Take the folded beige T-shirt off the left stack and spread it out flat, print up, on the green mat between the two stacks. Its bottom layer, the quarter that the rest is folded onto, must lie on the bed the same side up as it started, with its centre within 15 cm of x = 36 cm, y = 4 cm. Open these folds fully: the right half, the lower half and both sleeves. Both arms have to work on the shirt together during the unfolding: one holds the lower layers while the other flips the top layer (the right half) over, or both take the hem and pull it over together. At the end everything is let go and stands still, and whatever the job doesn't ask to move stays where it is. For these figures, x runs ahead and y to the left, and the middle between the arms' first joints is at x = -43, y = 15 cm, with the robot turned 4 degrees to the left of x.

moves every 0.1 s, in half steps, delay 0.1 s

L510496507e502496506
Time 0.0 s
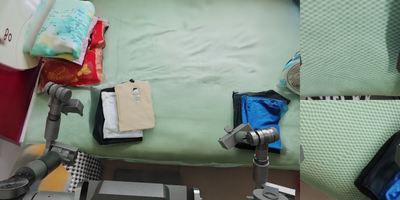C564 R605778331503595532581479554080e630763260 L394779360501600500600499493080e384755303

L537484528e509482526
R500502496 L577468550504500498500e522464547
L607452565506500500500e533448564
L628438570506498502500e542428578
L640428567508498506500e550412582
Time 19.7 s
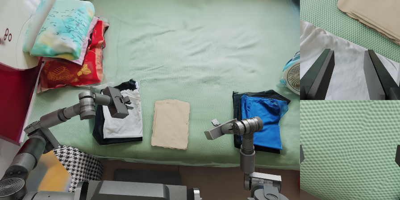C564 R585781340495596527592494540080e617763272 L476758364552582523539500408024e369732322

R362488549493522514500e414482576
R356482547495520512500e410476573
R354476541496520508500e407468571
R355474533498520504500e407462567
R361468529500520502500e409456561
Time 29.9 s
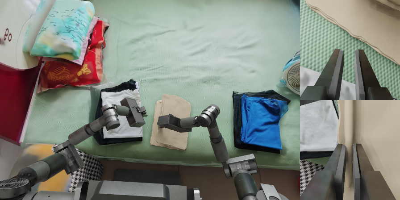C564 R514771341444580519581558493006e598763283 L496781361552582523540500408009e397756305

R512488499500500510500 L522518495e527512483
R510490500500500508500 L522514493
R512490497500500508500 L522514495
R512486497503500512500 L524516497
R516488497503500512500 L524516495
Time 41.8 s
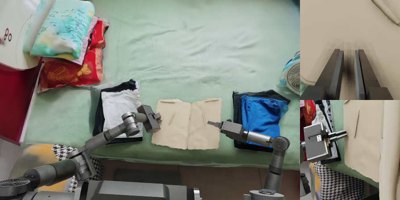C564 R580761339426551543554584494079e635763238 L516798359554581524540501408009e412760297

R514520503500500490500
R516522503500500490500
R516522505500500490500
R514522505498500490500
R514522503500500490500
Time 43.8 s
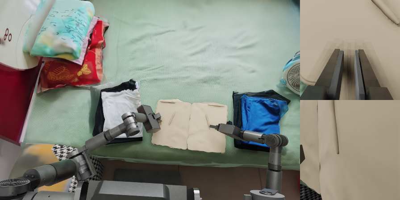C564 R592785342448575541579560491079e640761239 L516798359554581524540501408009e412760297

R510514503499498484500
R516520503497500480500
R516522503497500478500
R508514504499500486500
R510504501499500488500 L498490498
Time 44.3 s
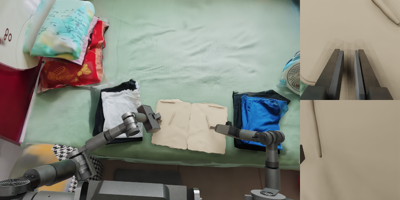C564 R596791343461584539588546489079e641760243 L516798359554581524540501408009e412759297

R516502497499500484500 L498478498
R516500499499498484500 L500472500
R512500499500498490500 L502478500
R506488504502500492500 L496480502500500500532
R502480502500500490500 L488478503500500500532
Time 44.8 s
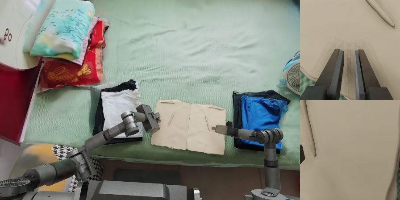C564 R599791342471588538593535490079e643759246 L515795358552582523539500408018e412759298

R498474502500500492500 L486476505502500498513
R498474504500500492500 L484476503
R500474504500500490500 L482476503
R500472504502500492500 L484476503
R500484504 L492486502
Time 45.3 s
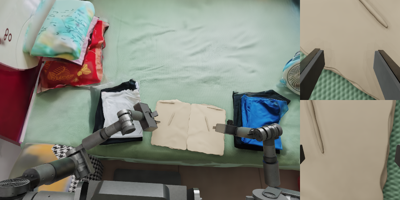C564 R600786342480591536596526489079e643757252 L511788358553582523539500408041e410758300

R498484506500500494500 L494484502500500500540
R498476506500500492500 L490478502500500500540
R495468510502498492500 L488474505500500500520
R497470510500500492500 L488474503
R497468512502500492500 L490474502
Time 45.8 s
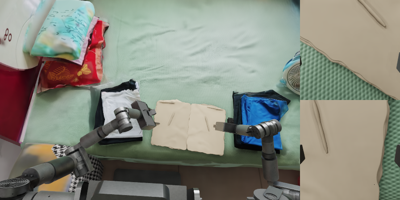C564 R600780343486592536597519489079e642756260 L509783358553582522539500408080e409757302

R497468510502500492500 L488474503
R497470510500500494500 L488474503
R497472510500498494500 L490476504
R496484506 L496488502e491492512
R498494504 L500496502e490494508
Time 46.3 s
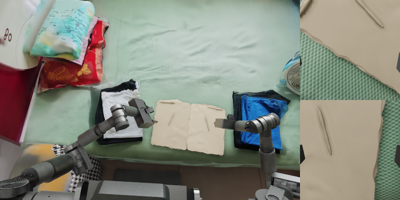C564 R599774345492593535599513489079e641754269 L506777359553582522539500408080e408756304

hold
hold
L488490505502496498500e494504496
L459466516504488494500e476510491
L425438526505480488500e457516486
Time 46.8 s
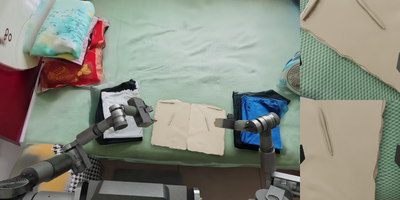C564 R599773345492593535599513490079e641753269 L504774360554581525541500409080e405755305

L398420533509474484500e443518481
L385420532509472484500e439518479
L395432521509474486500e449514481
L430456511506484492500e467508486
L472484503502494498500e488502497
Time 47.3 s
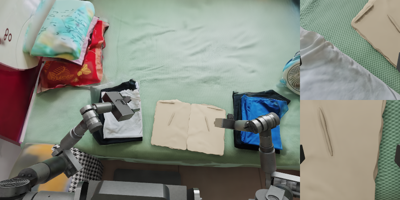C564 R599773345492593535599513490079e641753269 L478755367556571543561500421080e393759300

L494496502
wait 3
R498500502e498500500
R498502506500496498500e496500504
R497504512498490498500e497498510
R495504518498484498500e495496516
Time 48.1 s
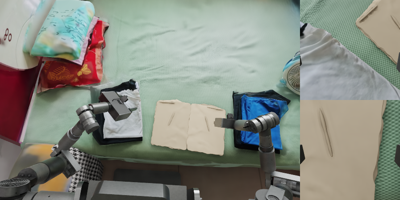C564 R599774346492593535599512491079e640753270 L476754367556571544562500422080e392759300

R495506522498480496500e491496520
R491508524496476494500e489494527
R490508531496470494500e488492533
R490506535496468494500e486490535
R488508537496466494500e484488537
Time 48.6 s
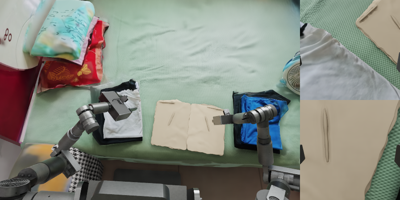C564 R597776352489595529599507515079e638752276 L476754367556571544562500422080e392759300

R488508539496462494500e484486539
R488508541496460492500e484484541
R486506541498460492500e482482543
R486506541496458494500e482480543
R488506541496456494500e482478543
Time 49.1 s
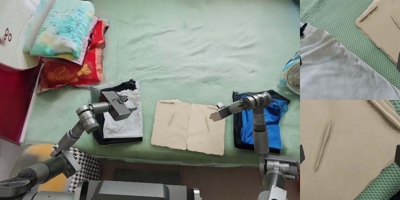C564 R594779362486597520586502551079e634748287 L476754367556571544562500422080e392759300

R490504541498458494500e482478541
R490504537498458496500e482476541
R490504535496460496500e482474539
R492502534498462494500e482474539
R494500532498462496500e482474537
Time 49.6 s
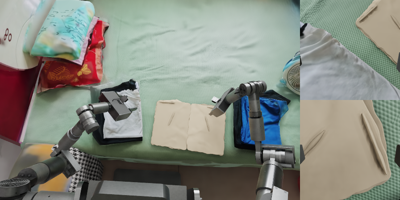C564 R592781371484598511558500581079e629742297 L476754367556571544562500422080e392759300

R495500528498464496500e484474533
R497500526498468496500e486476531
R497498524498470496500e485476527
R497496520500474498500e487480523
R499496516500478498500e491482518
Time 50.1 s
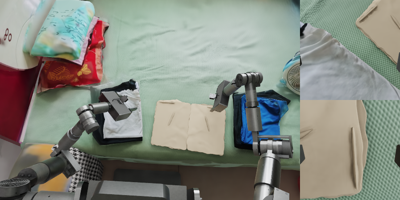C564 R591781378485599504529500596079e625736305 L476754367556571544562500422080e392759300

R501498512498484498500e493484516
R499498510500488500500e493488512
R498498506500492500500e496494506
Re498496504
hold
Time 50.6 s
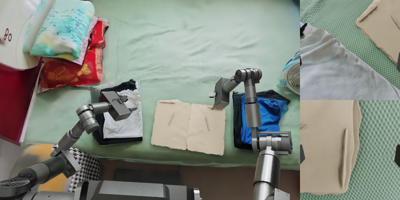C564 R592781380486599502517501599079e624733308 L476754367556571544562500422080e392759300

hold
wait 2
R508510498500502496495
R518518493500506492495
R519520489498506490491
R516518491498504490491e488514495
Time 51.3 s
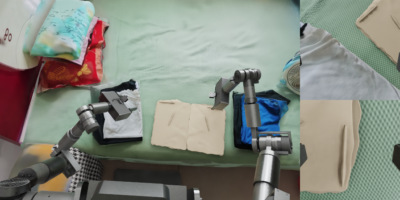C564 R593782380489599502518500598073e624733308 L476754367556571544562500422080e392759300

R514516493498504492491e484516495
R508518492498504494491
R512516491498504494491
R512514491498502494491
R512512493500502494491
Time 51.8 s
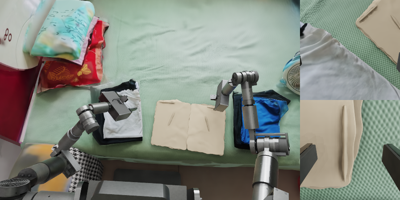C564 R597786378497600501522500598055e622736306 L476754367556571544562500422080e392759300

R508508496500502496494e486514495
R502510498500502498491e482514497
R494514498500502502491
R498514498500500500491
R500512500500500500491
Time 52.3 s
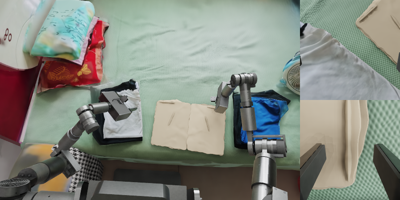C564 R599789377499600500524500597039e620738305 L476754367556571544562500422080e392759300

R500510500498500500491
R500510498498500500491
R500508500500500500491e484512495
R500508500500500500493e482514495
R494508498
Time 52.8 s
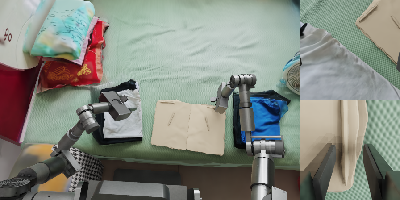C564 R599792378500600500524500597023e619739305 L476754367556571544562500422080e392759300

R498508498
R500506500
R500506500
R500504500
R500504498
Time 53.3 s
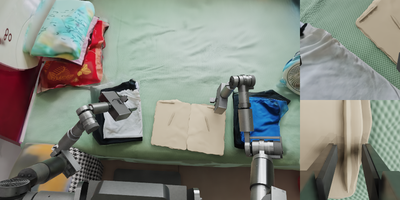C564 R599793377499600500524500597021e618740304 L476754367556571544562500422080e392759300

R500504500e488510497
R500506500e486510497
R494506498
R498506498
R500506500
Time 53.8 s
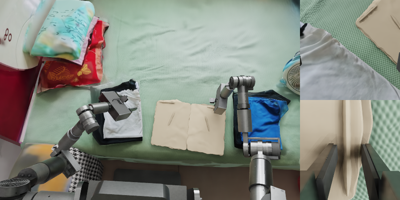C564 R599794377500600500524500597021e616742304 L476754367556571544562500422080e392759300

R500506498
R500506498
hold
hold
hold
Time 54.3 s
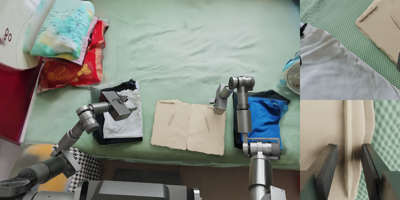C564 R599795377499600500524500597021e616742303 L476754367556571544562500422080e392759300

hold
R500500500500500500485
R500500500500500500485
R500500500500500500495
hold
hold
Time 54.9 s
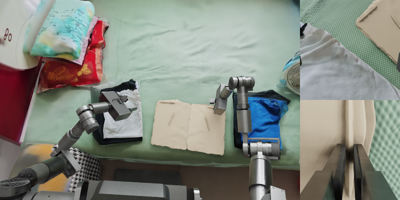C564 R599795377499600500524500597006e616742303 L476754367556571544562500422080e392759300

hold
R500500500500500500505
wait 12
R500488500506500500500
R500476498510500498500
R502482496508500498500
R500480500508500498500
R500474504510500498500
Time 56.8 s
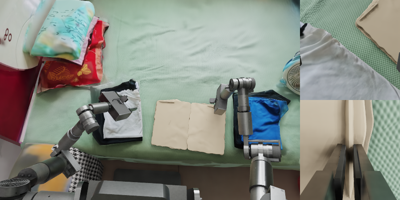C564 R598792377501600506523494597006e617744301 L476754367556571544562500422080e392759300

R500472504512500499500
R502474502512500499500
R502474504512500497500
R500478504510500498500e494508492
R500478504508500498500e492508494
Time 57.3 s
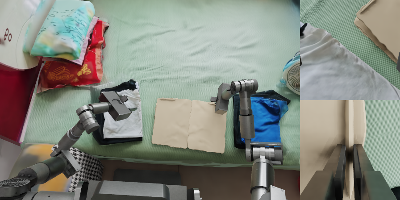C564 R599784378503599517523483596006e619745299 L476754367556571544562500422080e392759300

R496476508510500500500
R497474510512500499500
R500474508510500498500
R500474510510500498500
R499474510512500499500
